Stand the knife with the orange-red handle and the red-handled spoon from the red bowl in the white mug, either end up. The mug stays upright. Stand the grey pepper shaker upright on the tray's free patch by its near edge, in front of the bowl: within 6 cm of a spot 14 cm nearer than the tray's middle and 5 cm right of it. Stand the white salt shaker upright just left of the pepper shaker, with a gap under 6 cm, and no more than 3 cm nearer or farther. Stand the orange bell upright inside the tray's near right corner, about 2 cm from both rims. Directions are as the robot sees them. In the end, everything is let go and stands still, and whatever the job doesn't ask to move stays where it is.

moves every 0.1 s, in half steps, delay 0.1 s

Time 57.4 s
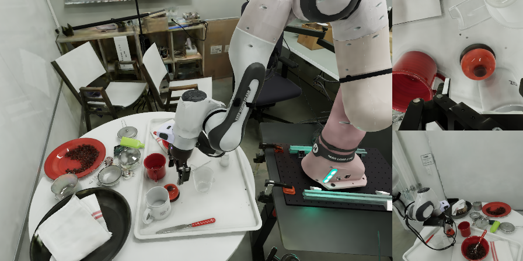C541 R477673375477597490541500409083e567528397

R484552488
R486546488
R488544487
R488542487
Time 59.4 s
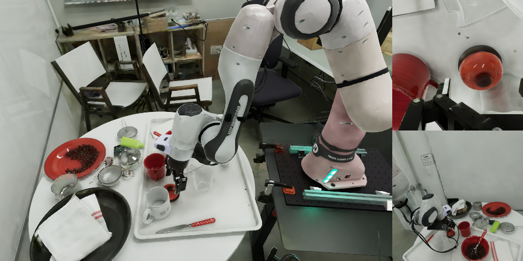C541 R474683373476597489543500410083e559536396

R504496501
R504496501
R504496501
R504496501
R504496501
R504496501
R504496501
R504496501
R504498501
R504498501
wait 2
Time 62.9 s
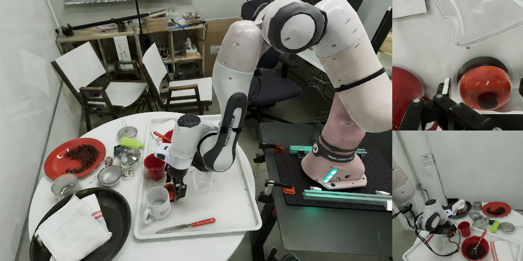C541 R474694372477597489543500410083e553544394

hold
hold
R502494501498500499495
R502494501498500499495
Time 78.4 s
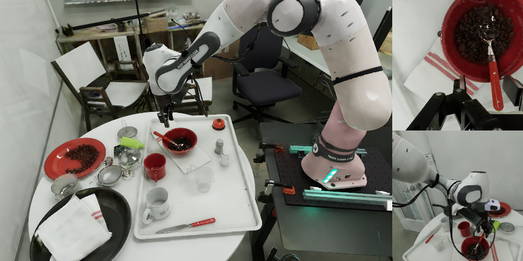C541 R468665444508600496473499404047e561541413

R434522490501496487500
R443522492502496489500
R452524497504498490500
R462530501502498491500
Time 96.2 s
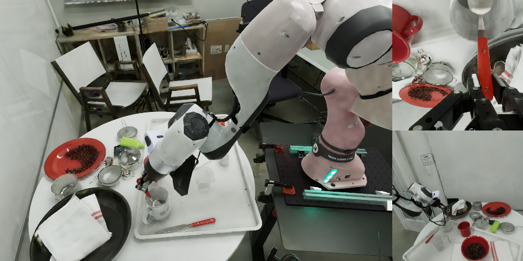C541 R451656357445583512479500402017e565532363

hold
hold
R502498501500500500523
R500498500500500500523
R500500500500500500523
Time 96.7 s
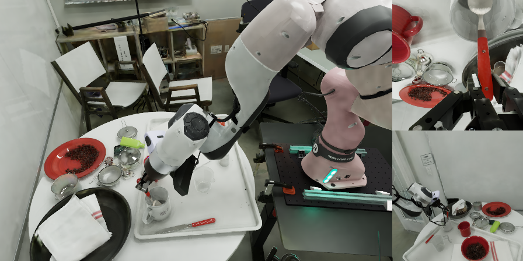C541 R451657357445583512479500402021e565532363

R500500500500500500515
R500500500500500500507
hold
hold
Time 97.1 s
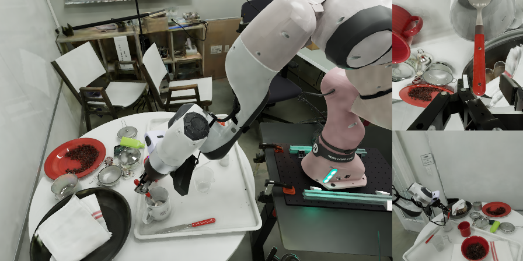C541 R451656357445583512479500402041e566531363

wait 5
R520478496
R536456492
R566458486501494496500
R591464481499486492500
R597476484501484487500
R604488485502480486500
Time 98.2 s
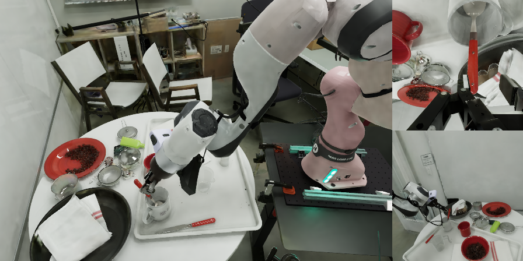C541 R457653354446584510482500402041e570527363

R607492482502476486500
R609496482502474486500
R584492489502480489500
R584492489501478490494
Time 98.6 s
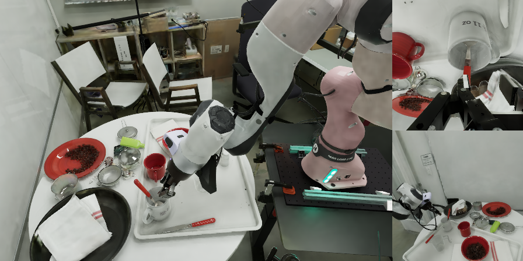C541 R471655351451587505491501400041e575522367

R586492487501476487494
R595494485501474487500
R577492491501480490500
R576498492501476487500
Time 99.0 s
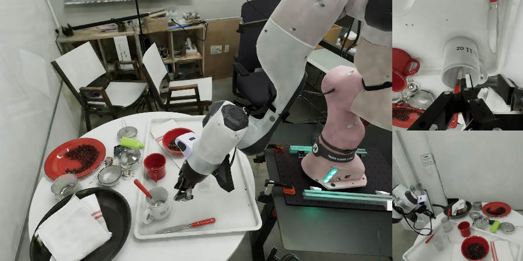C541 R483657348457590500502501400034e579519370

R579506489499472486500
R576512489500470484500
R575528494502476489500
R568542496501482493500
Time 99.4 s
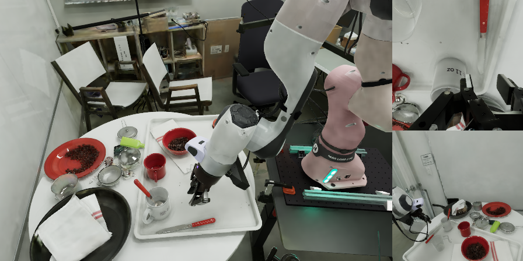C541 R495660345464593495514500401034e581517374

R562552493501488496500
R545568491500494497500
R526578491
R509578492
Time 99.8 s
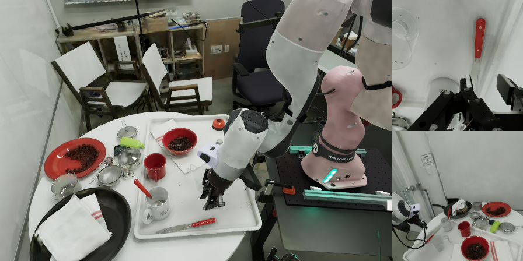C541 R505667344467594492520499402034e580519368

R500572494
R490560499
R480550501
R476540503
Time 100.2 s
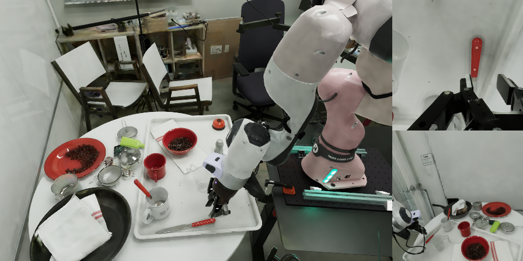C541 R509677343469595492520499402034e576526355

R476532503
R476528503
R477524501
R479524500
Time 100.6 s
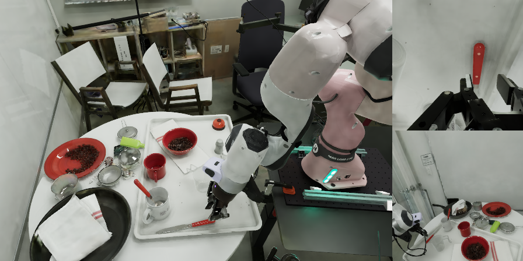C541 R509681343468595492520499402034e573530350

R479524500
R480518501
R480514501503498505500
R480508501503496505500
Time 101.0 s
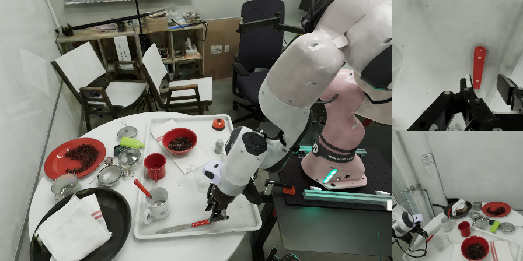C541 R508684343468595492519498402034e572533348

R480504501503496505500e493506499
R482504503e492502506
R485502502
R495504503
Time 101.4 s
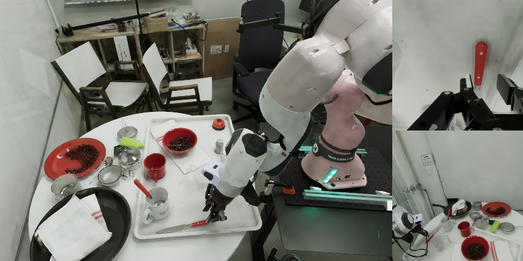C541 R506684343466594493520500402034e572534346

R500504506
R500502506
hold
hold
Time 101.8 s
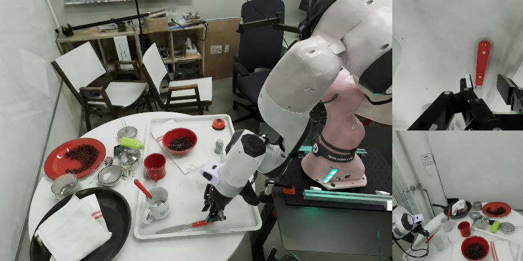C541 R506685343466594493521500402034e571534347

hold
hold
hold
R500496500
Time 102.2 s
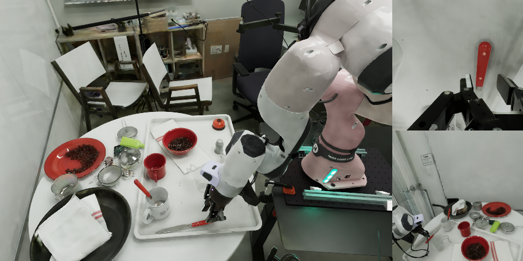C541 R506685343466594493521500402034e571534347

R500496500
R501496498
R501496498
R501496498
R501496498
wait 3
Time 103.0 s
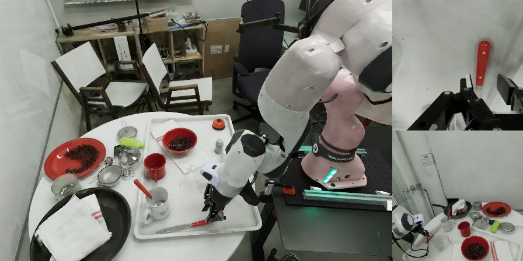C541 R506685343466594493521500402034e571534348

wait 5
R497506500
R496512502
R493516502
R493520502e482516500
R492526501e479522497
R492530501
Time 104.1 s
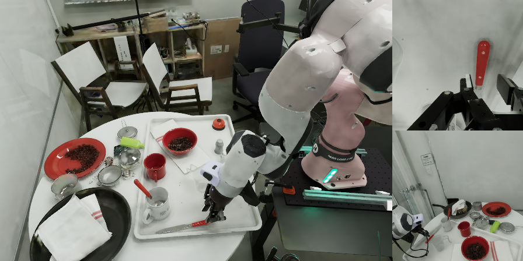C541 R506685343466594493520500402034e571534348

R492532503
R489534504
R485532502
R482534500
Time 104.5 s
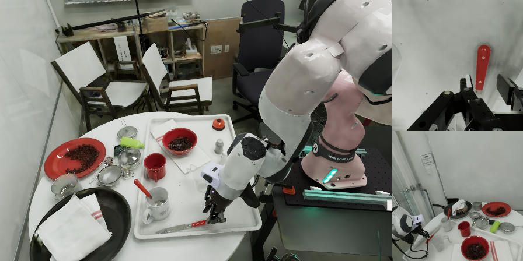C541 R506687343467594494520501402034e570535347

R479536497
R479534497
R479536497e465536501
R477536499e465536504
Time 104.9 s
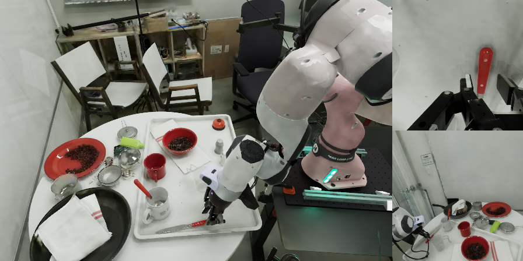C541 R506689343467594495520502402034e569537346

R480532498
R480530501
R479528503
R480530501
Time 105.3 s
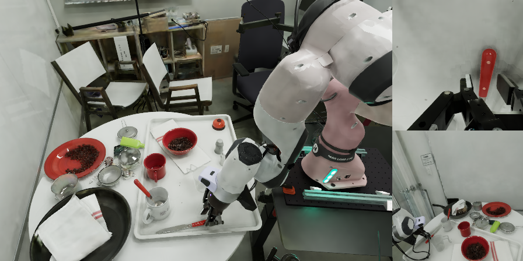C541 R505691344467594495520502402034e567539347

R480532501
R484536500
R486538498
R487540497
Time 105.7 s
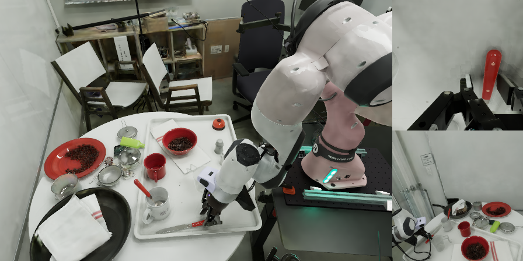C541 R504693344467594496520502402034e566540346

R486540495
R486534495e470536503
R486528495e473530506
R490528496
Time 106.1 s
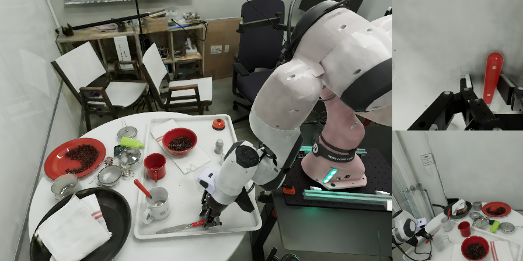C541 R504695344467594495520502402034e565542345

R500500500500500500500
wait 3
R500498500498498499500
R500498500496498499500
R500498500496498499466
R500498503496498499466
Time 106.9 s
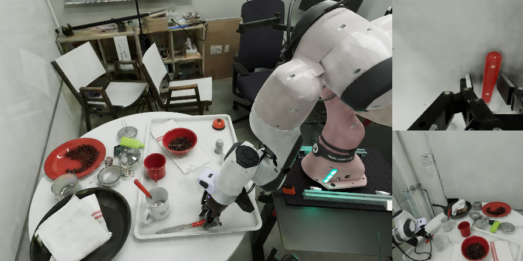C541 R504695344467594495521502402033e564542346

R499498502496500499469
R498500499497500500478
R500500494497500500485
R501502493497500500485
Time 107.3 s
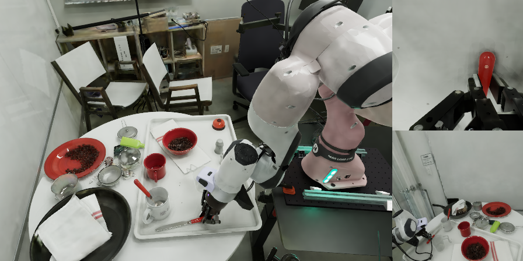C541 R503694345467594494521501402015e564542347

R501502490497500500485
R500500494
hold
hold
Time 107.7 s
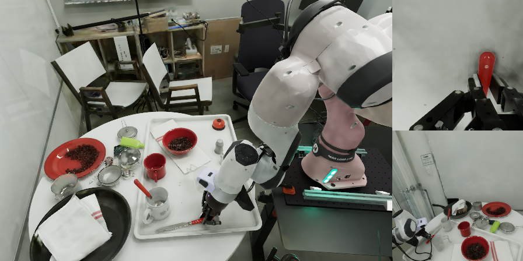C541 R504694344467594493521500402015e564542347

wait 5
R500474500
R500446500
R506414500497506492490
R514390505496514483490
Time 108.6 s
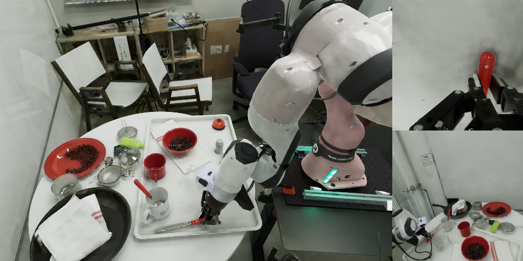C541 R503692343467594492522499402015e565539351

R523390507493518478490
R518384516494518479490
R517412523498512487490
R524424518499512486490
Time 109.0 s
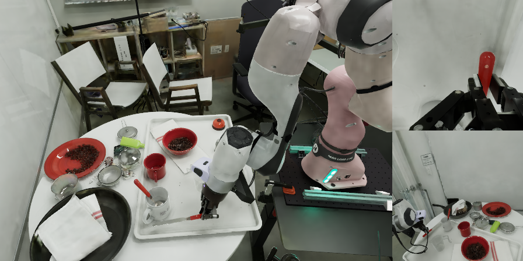C541 R503678342474596489513493401015e569526371

R533432511500510482490
R537426503497512476490
R537426503496510478490
R539412507494514473490
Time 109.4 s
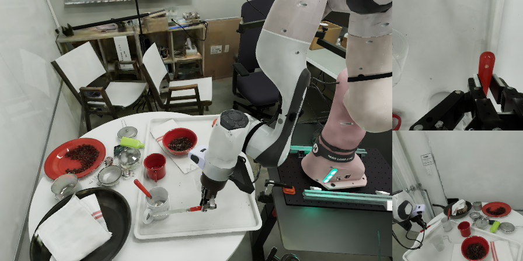C541 R503667342481597488505489401015e577519385

R539428507496510478490
R536410505493514472490
R533394502491520468490
R517384502488524463490
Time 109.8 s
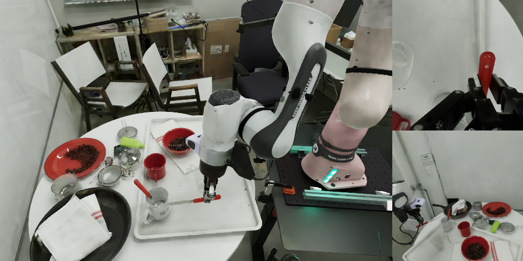C541 R507655343492598485495484401015e588514388

R498380499488524463490
R481392494486524464490
R468404488482526463490
R461422484478530462490
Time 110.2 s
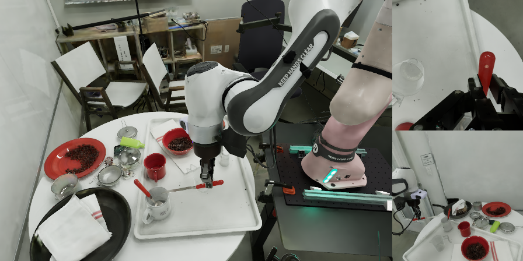C541 R507640346508598481479484404015e597510383

R455436482473534458490
R448452481472534456490
R442462478470534455490e393556603
R436472476469534454490e384570598
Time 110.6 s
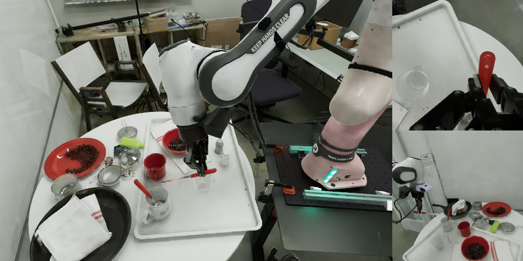C541 R502630348521594473460483410015e592513391

R433478473470532452490
R429482475471532454490
R423488478473532452490
R419492480474532453490
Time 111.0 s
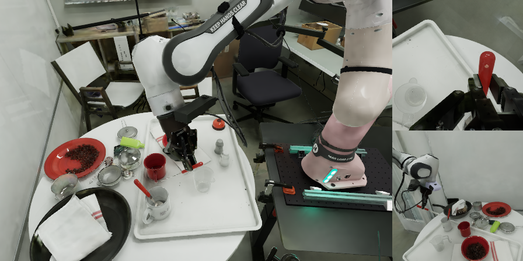C541 R494625349532585458442483420015e580520402

R415498481476530452490
R415502481476530452490
R419504480476528455490
R432506477478522462490
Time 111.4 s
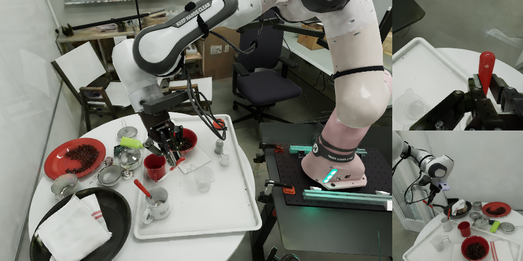C541 R484623351540574446428489432015e568532410

R440504474478522465490
R450504472478522465490
R458502472479522466490
R467508474484516473490
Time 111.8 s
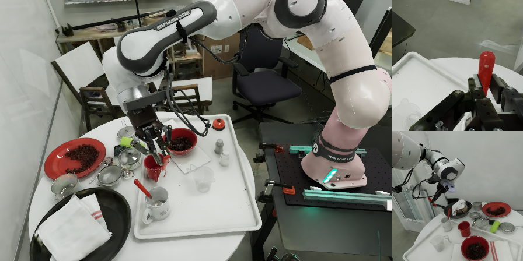C541 R476623352543563436419495441015e559543413

R471512475487510481490
R477516475491504486490
R480516474492502488490
R481518476494502489490
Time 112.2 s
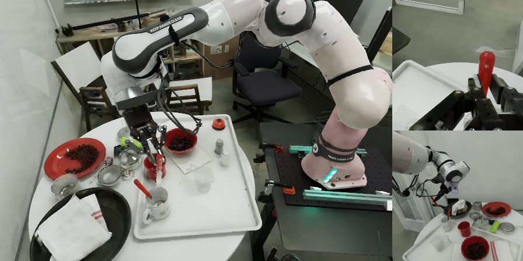C541 R472624352543558431416498446015e556549414

R484518476494502489490
R490516478495500490490
R496514478495500490490
R499514477495500490490
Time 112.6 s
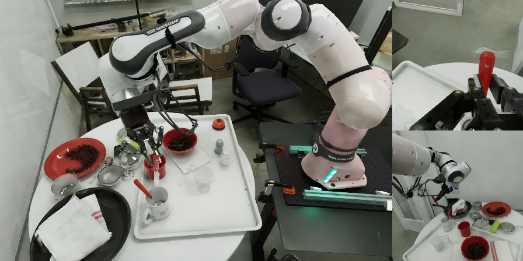C541 R470624352543557431416499446015e554551414

R500514476497500492490
R501514477495500493490
R500512476495500493490
R499508483495500496490
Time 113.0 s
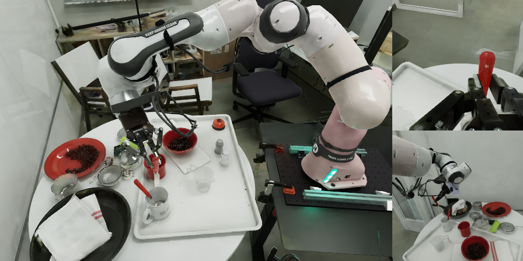C541 R470625351545556430416500446015e553553413

R499502492
hold
R500496506
R500496506
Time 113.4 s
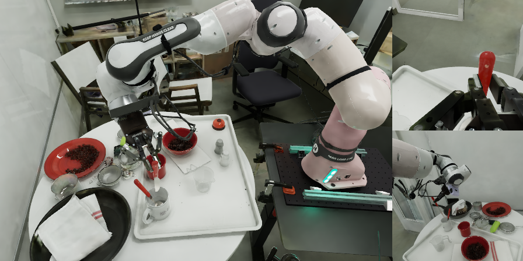C541 R470626349546554430416501446015e552554412

R503498503
R504500501
R504500501
R504500501
R504500501
R504500501
R504500501
R504500501
R504500498
R504500498
hold
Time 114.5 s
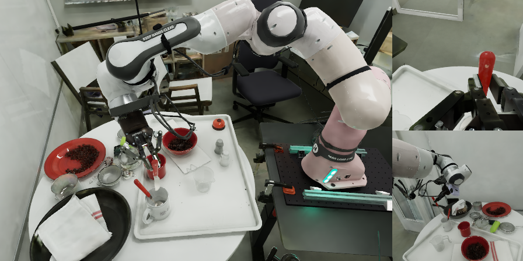C541 R470626349545554429416501446015e552554412

hold
hold
hold
hold
hold
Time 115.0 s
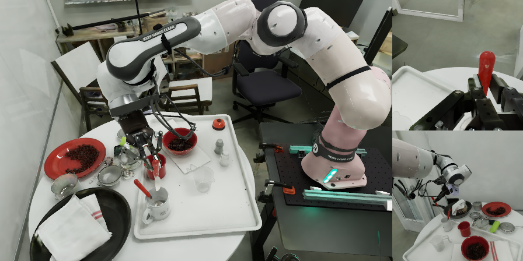C541 R470626349546554429416501446015e552554412

hold
hold
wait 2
R495516503
R495528506
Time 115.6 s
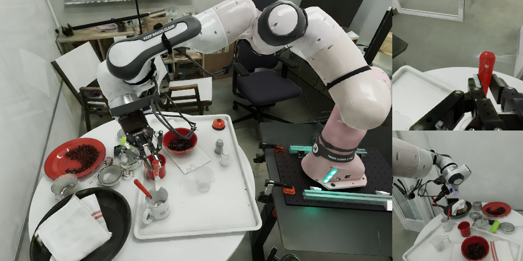C541 R470626349546554429416501446015e552554412

R492548512
R490566515
R485582517
R484594515
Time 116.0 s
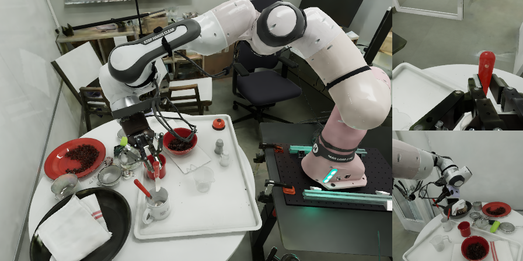C541 R470630350545555429416500446015e552555413

R484574510
R482570508
R479562508
R476560509
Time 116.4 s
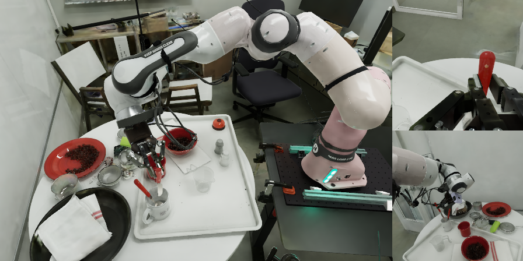C541 R470639352545553428415500447015e550559414

R479550506
R479548503
R479546503
R480544504
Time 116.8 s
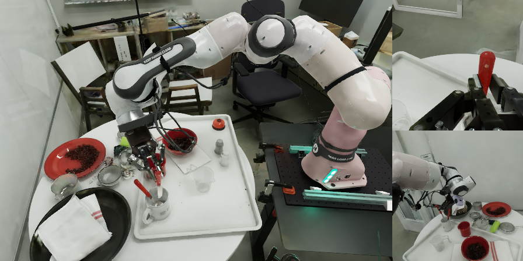C541 R469644353545553428415500447015e549563414

R480544504
R483540504
R483540504
R483540504
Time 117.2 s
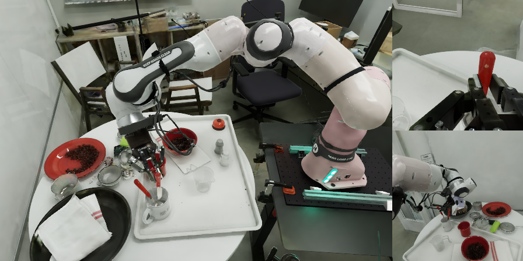C541 R469647354545553428415500447015e548565414

R483540504
R485536502
R486532501
R486528501
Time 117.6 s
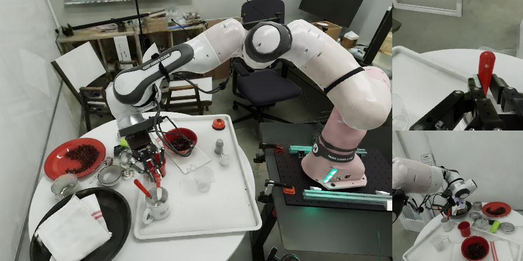C541 R468649354545553428415499447015e548566414

R487526499
R487520499
R489510501
R491504508
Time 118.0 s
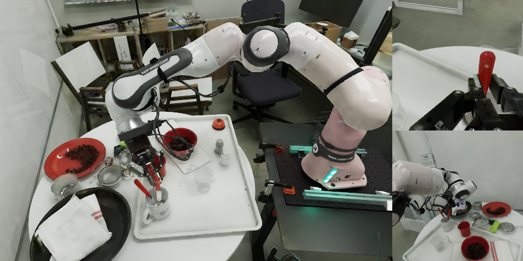C541 R467652353545554429416500446015e546569413

R495502512
R498502511
R499502510
R502502507
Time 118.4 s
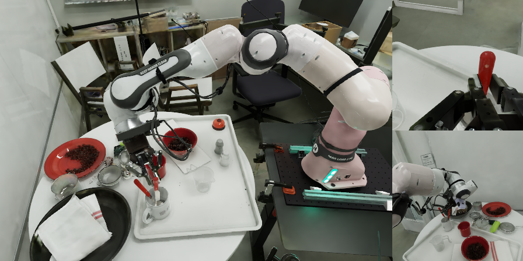C541 R466652354545554429416500446015e546570412

R503504503
R504504501
R504504501
R504504501501500498526
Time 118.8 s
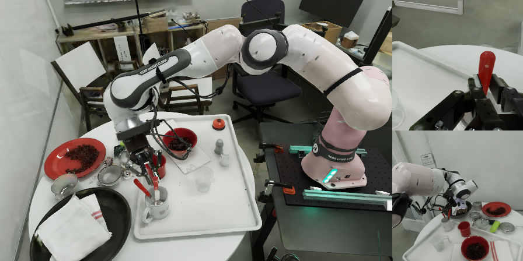C541 R466652354545554429416500446015e546570412

R504504501501500498526
R504502501501500498525
R501492493498502499516
R499486489497502500508
